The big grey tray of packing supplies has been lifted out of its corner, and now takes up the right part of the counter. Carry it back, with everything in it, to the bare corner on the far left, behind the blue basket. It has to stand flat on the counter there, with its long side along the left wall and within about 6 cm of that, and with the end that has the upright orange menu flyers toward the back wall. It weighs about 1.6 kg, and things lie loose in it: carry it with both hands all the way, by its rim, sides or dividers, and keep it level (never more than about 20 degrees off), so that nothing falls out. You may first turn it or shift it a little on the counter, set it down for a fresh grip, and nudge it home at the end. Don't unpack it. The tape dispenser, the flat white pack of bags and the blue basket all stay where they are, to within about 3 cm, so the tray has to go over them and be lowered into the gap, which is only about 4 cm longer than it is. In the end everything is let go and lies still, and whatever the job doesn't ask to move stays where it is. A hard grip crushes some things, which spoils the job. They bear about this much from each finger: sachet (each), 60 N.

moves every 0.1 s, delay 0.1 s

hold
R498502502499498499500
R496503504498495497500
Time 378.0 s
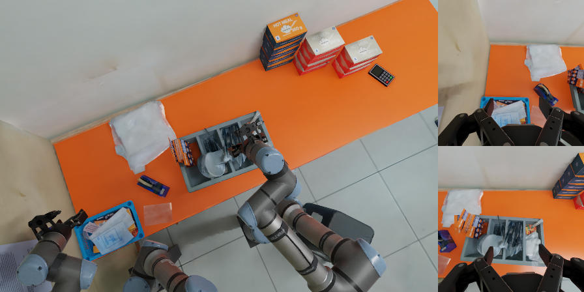C578 R522772314481589541590499543087 L359771240483588544590496542088

R494506507497492496500
R491508510496488494500
R489511513495485493500
R487514516494481492500
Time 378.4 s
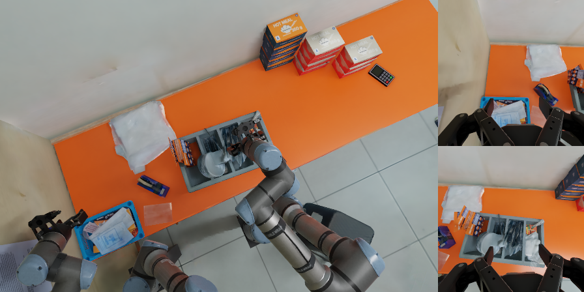C578 R521773316482591538587497550087 L359771240483588544590496542088

R485517519493478491500
R484521523492475491500
R483524526491472492500
R482527529491470493500
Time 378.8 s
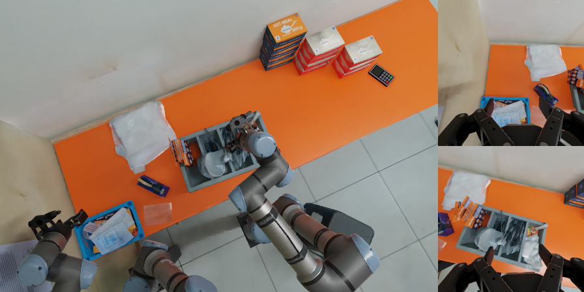C578 R518777320483594530577494563087 L359771240483588544590496542088

R483531532490468494500
R483534534490467495500
R485537537489466497500
R486540539489465499500
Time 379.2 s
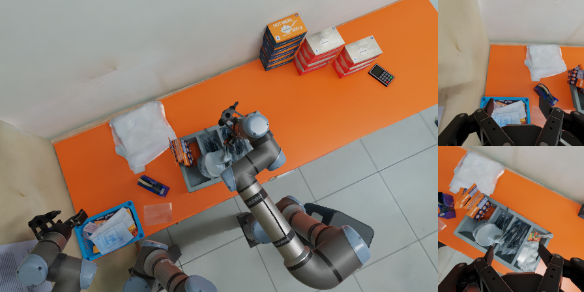C578 R514784327482597518558496581087 L359771240483588544590496542088

R488542540489465501500
R490544541490465503500
R493546542490466505500
R495548542491467507500
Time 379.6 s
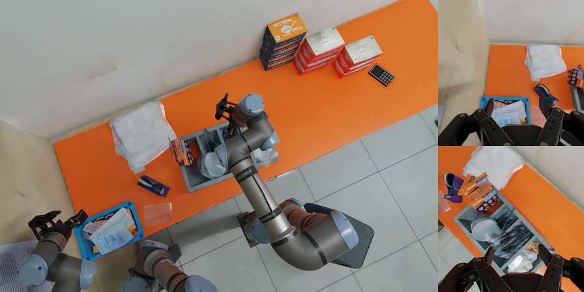C578 R511794337479598503532504595087 L359771240483588544590496542088

R497549542492468509500
R499549541493469510500
R501549539494471511500
R503548537495473512500
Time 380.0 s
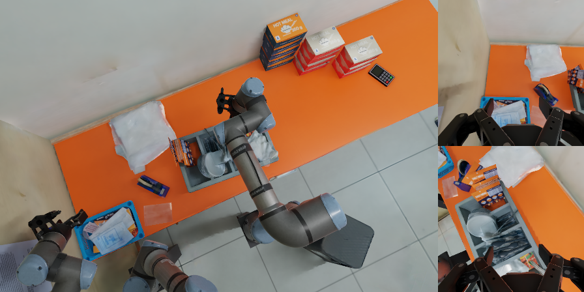C578 R510806346474596489505512599087 L359771240483588544590496542088

R505546534496476513500
R506543531497478513500
R506539528497481512500
R506535525498483511500
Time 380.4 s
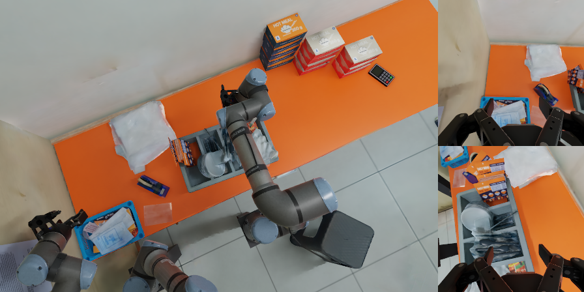C578 R511817355468592480483515597087 L359771240483588544590496542088

R505530521499486510500
R505524517499489508500
R504518512500493506500
R502512508500495504500
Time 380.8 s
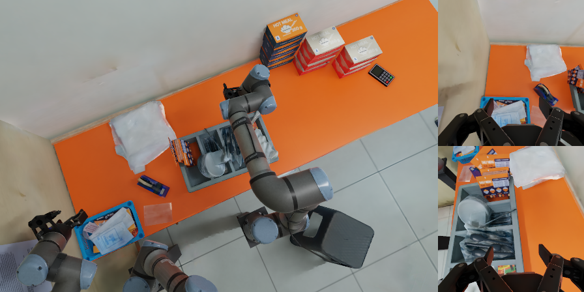C578 R512824360463589474470515594087 L359771240483588544590496542088

R501507505500498502500
R500503503
R500502502
hold
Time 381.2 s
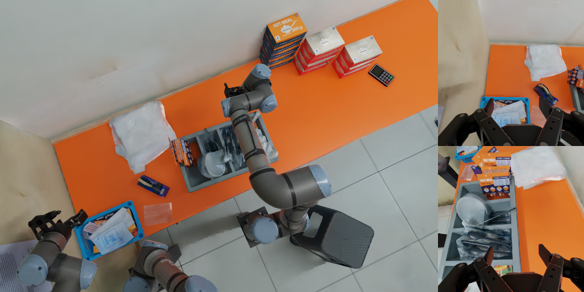C578 R512826361462588473467514593087 L359771240483588544590496542088

L501500501500501500500
L503502505499505501500
L506504512497512503500
L510507521495520505500
L515510530493528508500
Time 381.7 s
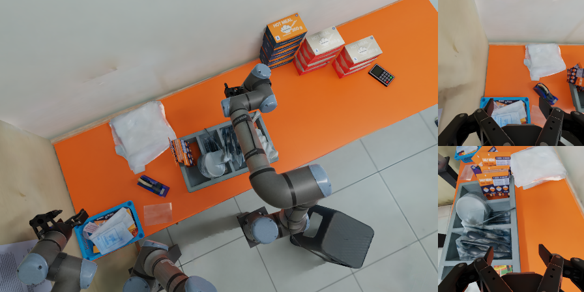C578 R512827361462588473467514593087 L360771241484588544592497539088

L522514539491536510500
L530518549489544512500
L539522557488552514500
L549527565487558516500
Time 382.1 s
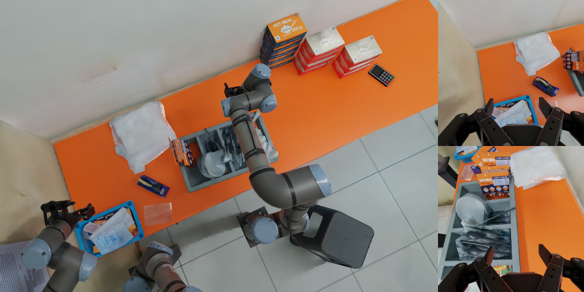C578 R512827361462588473467514593087 L364775250490590541599506512088

L561531572487564518500
L574536576487569520500
L588540578488574521500
L603545578489577522500
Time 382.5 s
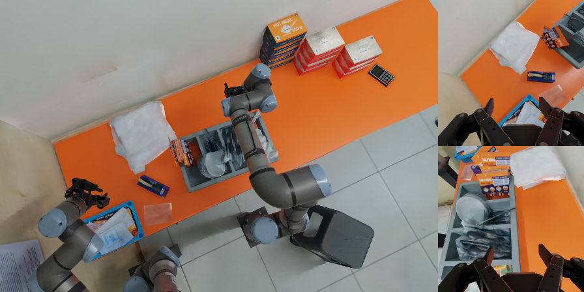C578 R512827361462588473467514593087 L378782266497594535590518460088

L584536559492560517500
L595539556492561517500
L607542551493563518500
L587534539495550514500
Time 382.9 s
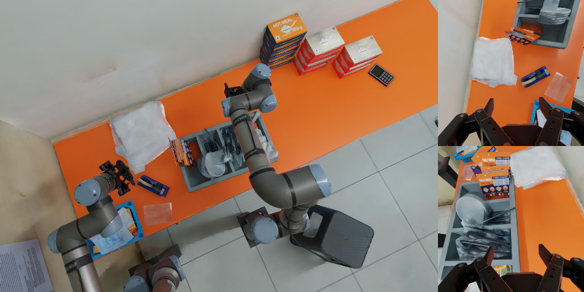C578 R512827361462588473467514593087 L400792283499596528551524417088

L603539536495556516500
L617544531495560517500
L595536523496548514500
L610541518496554516500
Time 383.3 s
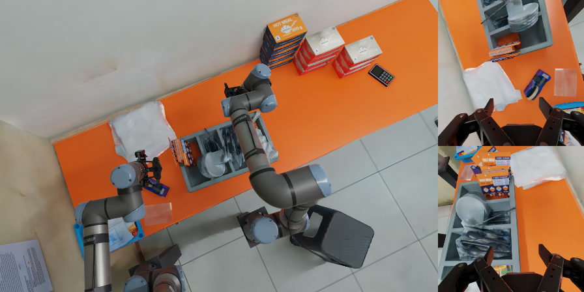C578 R512827361462588473467514593087 L424801292499597523504523403088

L621545511496556516500
L598536506497545513500
L609540500498549514500
L613542492498550515500
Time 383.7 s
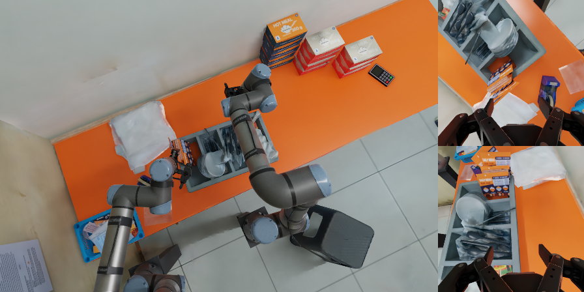C578 R512827361462588473467514593087 L450811295496598521460518410088

L621545484498553515500
L595536485499541512500
L593536480499540512500
L585533477499537511500
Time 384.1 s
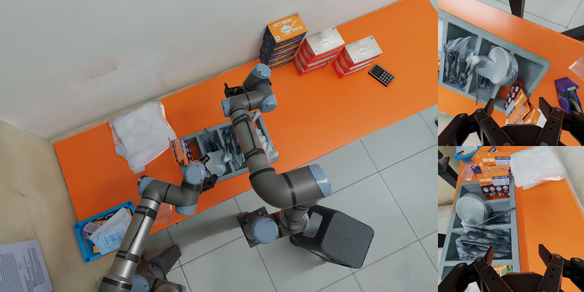C578 R512827361462588473467514593087 L476821293493597522427510433088

L580532475500534510500
L570528476500530509500
L554521481500523507500
L535514487500515505500
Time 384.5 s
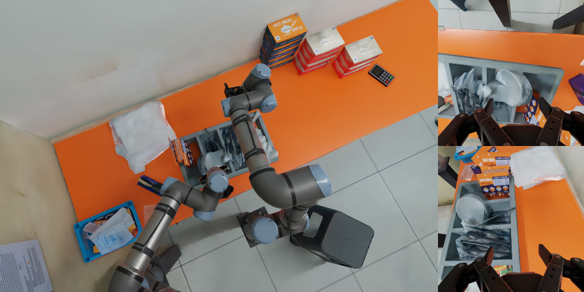C578 R512827361462588473467514593087 L495828288492597523410503456088

L521508493500509503500
L511504496500505501500
L505502499
L503501500
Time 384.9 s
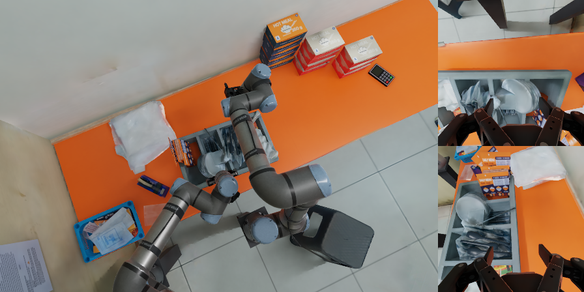C578 R512827361462588473467514593087 L501831285491597524406500465088

hold
hold
hold
hold
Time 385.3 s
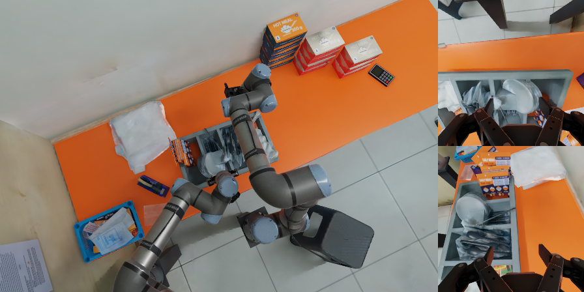C578 R512827361462588473467514593087 L502831285491597524406500466088

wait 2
R496503498500500500461 L504503502500499500460
R491506496500500500461 L509506504500500500460
R487509495500500500461 L513508506500500500460
R484511494 L517510508
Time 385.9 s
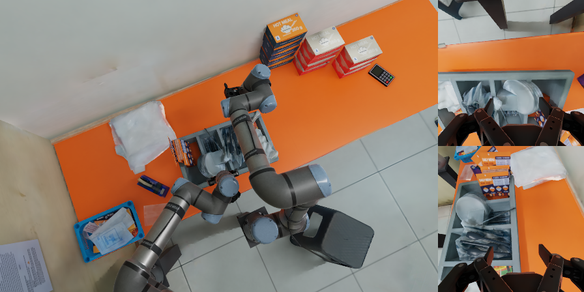C578 R512827361462588473467514593083 L503832285491597524406500466083

R482512493500500500470 L518511509500500500460
R481512493500500501486 L519512509500500500476
R481512493 L519512509500500500491
R481512493 L519512509500500500491
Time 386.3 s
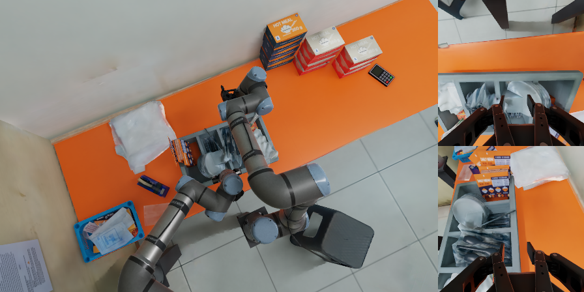C578 R508830359462588473467514593048 L507835287491597524406500466045

R485510494 L515509507501500500495
R485511495 L514511507
R486512495 L513513507
R485514494 L513515508
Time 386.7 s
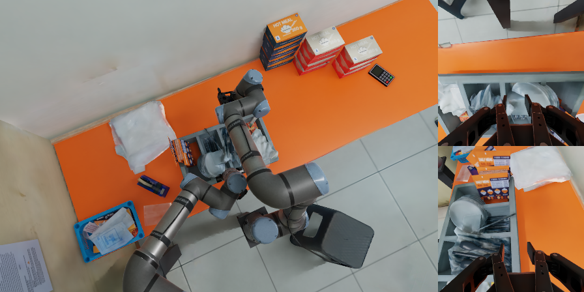C578 R504833358461588473467514593048 L511837289491597524406500466039

R484516494 L513517508
R484517494 L513518508
R484518494 L513519508
R484518494 L513519509
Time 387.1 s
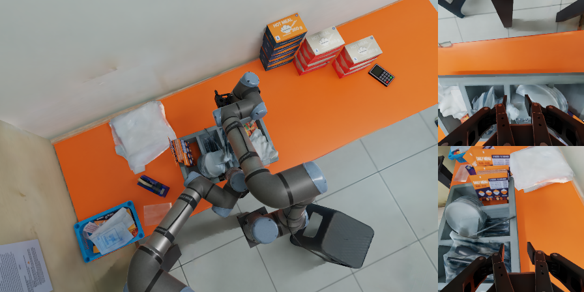C578 R501836357461588473467514593048 L514841291491597524406500466038

R484518493 L513519509
R485519493 L510519508
R486520493 L507518507
R486522493 L504518507
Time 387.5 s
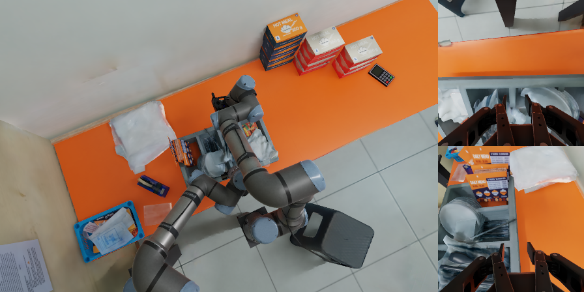C578 R497840355461588473467514593048 L517846293491597524406500466038

R487522493 L502518506
R487523493 L501518506
R487523493 L500519506
R488522493 L500519506
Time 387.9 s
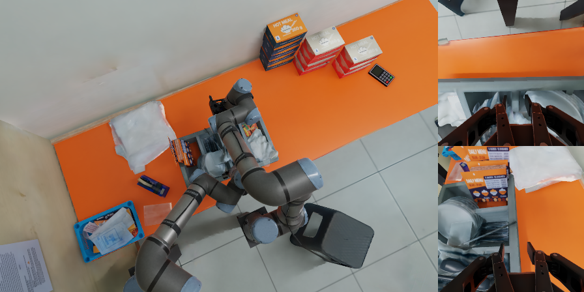C578 R494845354461588473467514593048 L518850294492597525406500466038

R489521493 L499518505
R490520493 L499516504
R491519494 L499513504
R491518494 L499511503
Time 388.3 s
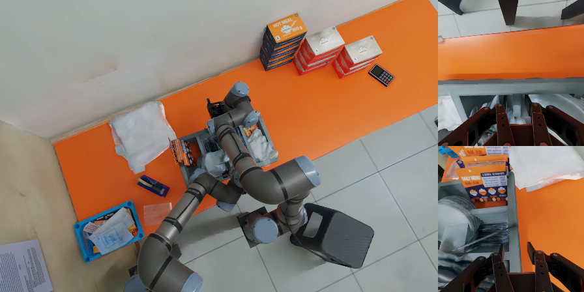C578 R491849352461588473467514593048 L518855295492597525406500466038

R492516495 L499510502
R493515495 L499509502
R494514496 L499508501
R494513496 L499507501
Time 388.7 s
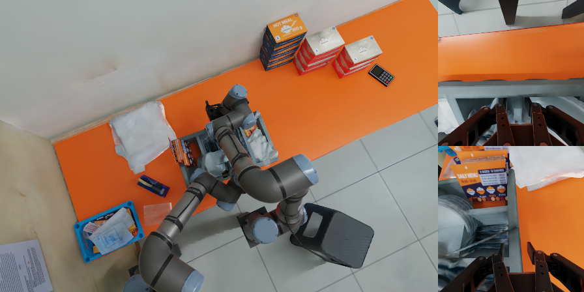C578 R490853351461588473467514593048 L518857296492597525406500466038

R495511497 L498506501
R495510497 L498506501
R496509497 L498505501
R496509497 L499505501
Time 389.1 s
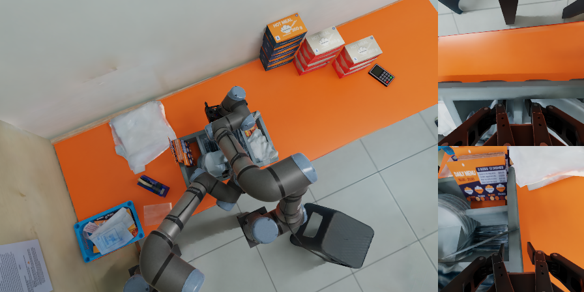C578 R489856350461588473467514593048 L518858296492597525406500466038

R496508497 L499504501
R496508498 L499504501
R497507498 L499504500
R497507498 L499503500
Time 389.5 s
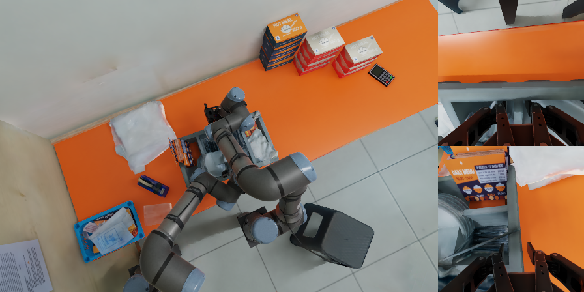C578 R488857350461588473467514593048 L518859296492597525406500466038

R497506498 L499503500
R498506498 L499503500
R498505498 L499503501
R498505498 L499503501
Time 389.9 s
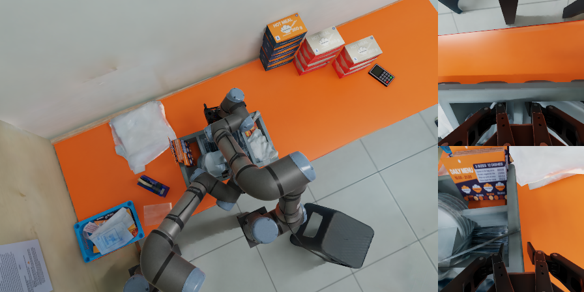C578 R487858349461588473467514593048 L518860296492597525406500466038

R498505498 L499502501
R497505498 L499502500
R497505499 L500502500
R497505499
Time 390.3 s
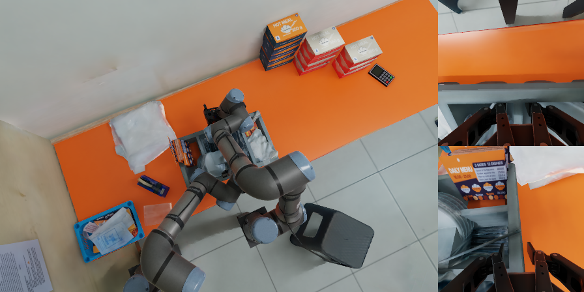C578 R487859349461588473467514593048 L518861297491597525406500466038

R498505499 L500502500
R498505498
R498504499
R499503499
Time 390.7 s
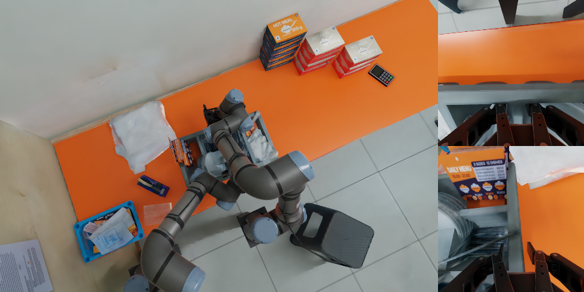C578 R487860349461588473467514593048 L518861297491597525406500466038

R499503499
R499502499
R499502499
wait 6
L499500502
L499500503
R500499500500500500460 L499500503499500500461
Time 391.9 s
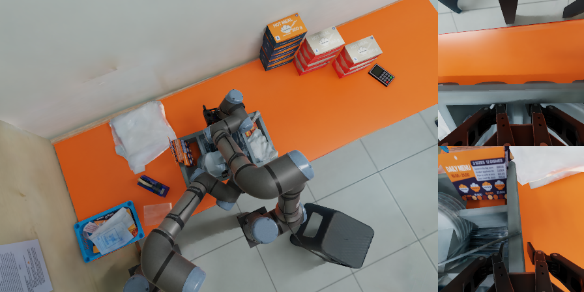C578 R486861348461588473467514593048 L518861297491597525406500466038

R500499500500500500460 L499500503500500500461
R500499500500500500460 L500499503500500500461
L500499502
R500499501500500500460 L500499502500500500471
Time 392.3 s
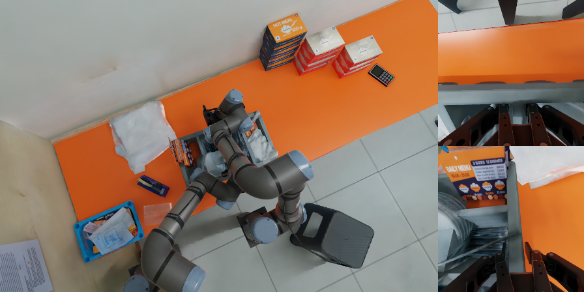C578 R486861348461588473467514593034 L517862297491597524406500466027

R500500500 L500500500
hold
hold
R500500500500500500514 L500500500500500500514
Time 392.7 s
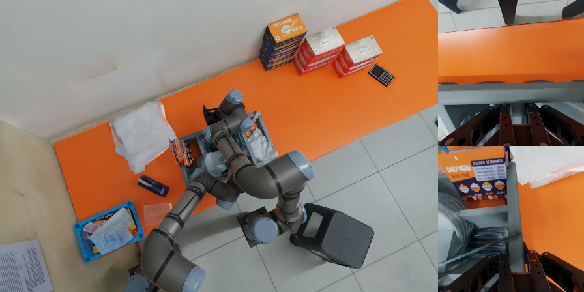C578 R486861348461588473467514593027 L517861297491597524406500466025

R500497500500500500472 L500497500500500500475
R500494500500500500472 L500494500500500500475
R499486500500500500472 L499485500500500500475
R499477500 L499477500
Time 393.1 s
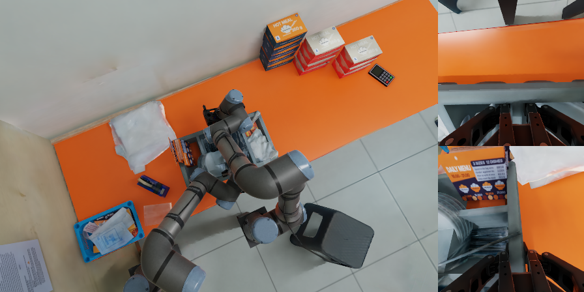C578 R486861348461588473467514593029 L517861297491597524406499466027

R498470502500502500469 L496467501501502500472
R498464503500504500472 L492461501501504500475
R497469505500507500472 L486466500501506499475
R497476506501509500472 L482473500501508499475
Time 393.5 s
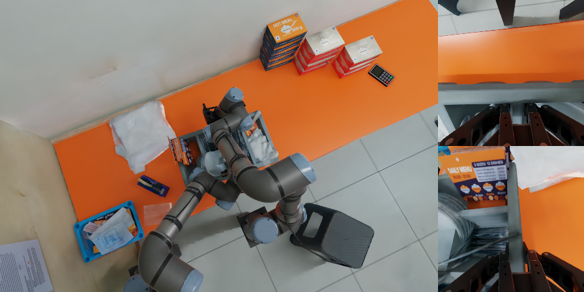C578 R486855348461588473468515594027 L516856296491597523405499468025

R497484506500510500490 L479480499501510499490
R497489507500511501490 L478486499501511499490
R497492507500511501490 L477489499501511499490
R497494506500511501490 L478490499501511500490
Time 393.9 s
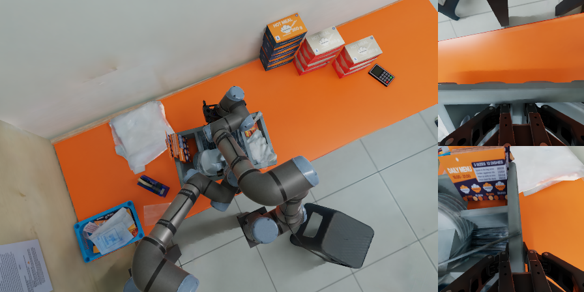C578 R485850350459588476475514596027 L511851295493597524403499475025

R497495506500511500490 L478492499501511500490
R498496506501511500490 L477492500501511500490
R498496506501511500490 L477493500501511499490
R498497506501511500490 L477494500501511499490
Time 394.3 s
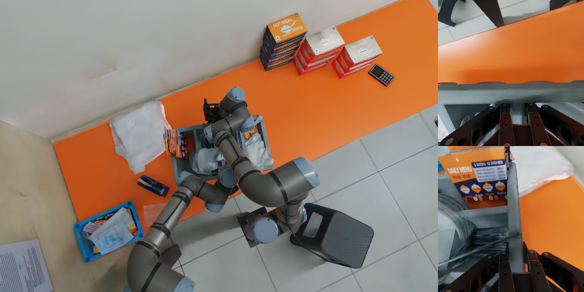C578 R485849351457588480484515598027 L506850295495597524401499484025

R498497506501511500490 L476494500501511499490
R498497505500510500490 L478494500501511499490
R498498505500511500490 L477494500499511500490
R498498504500511500490 L477495501498511500490
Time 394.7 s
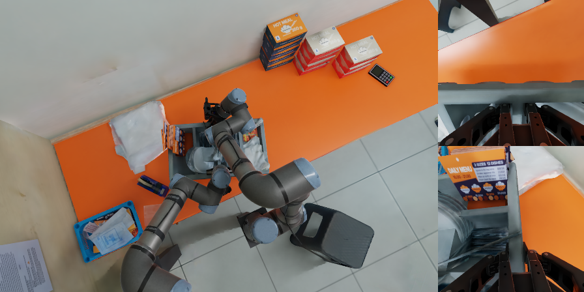C578 R484848353456588484493514599027 L500850294498597524400500493025

R498498504500511500490 L477495501496511500490
R498498504501511500490 L476495501495511500490
R498498504501511501490 L476495501495511500490
R499498503501509501490 L482495501496509499490
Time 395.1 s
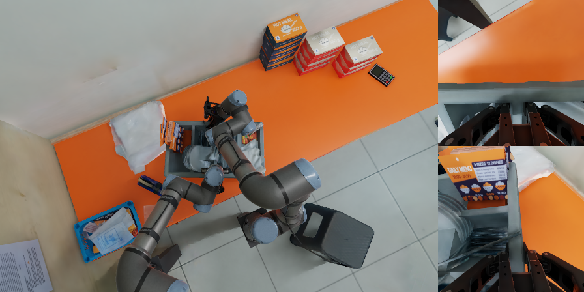C578 R484848354454588488502514599027 L494849294500598521400499502025

R499498502501509501490 L482496501495509500490
R499498502500509500490 L481496501494509500490
R499498502500510500490 L479496501493510500490
R499498503500511500490 L477495502492510501490
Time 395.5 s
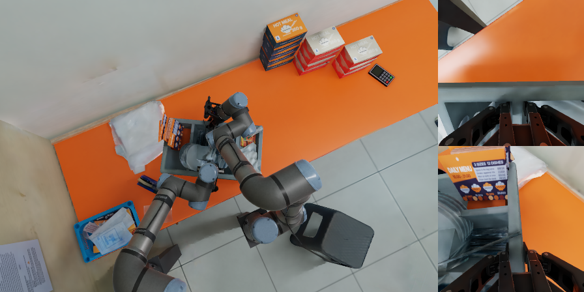C578 R484848354453588492510514598027 L489849294501599517401499510025

R499498502500509500490 L481495502493509501490
R499498502501509500490 L481496502493509501490
R499498502501509500490 L480496502492510501490
R499498502501510500490 L479496502491510502490
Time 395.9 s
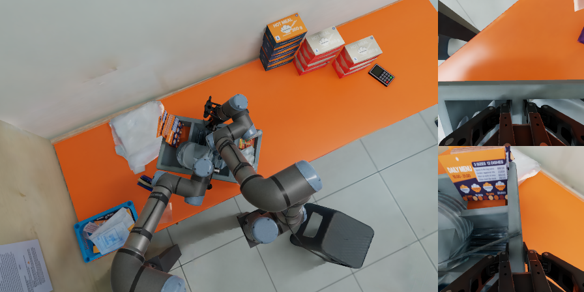C578 R484848354453588495518515597027 L484849294501600510402499518025

R499498502501511500490 L477496502491511502490
R499498501501509500490 L481497502492509502490
R500498501501510500490 L481497503492509502490
R500497501501510500490 L480497503492510502490
